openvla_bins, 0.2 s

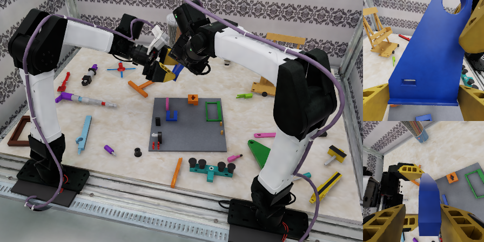R 8 -176 904, -21 0 98, 82 54 18, 42. L -19 -162 969, 93 37 3, -21 59 -78, 85. Camera 755, -1 -71 -70

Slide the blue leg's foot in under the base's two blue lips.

128 128 128 128 128 128 114 128 128 128 128 128 128 119
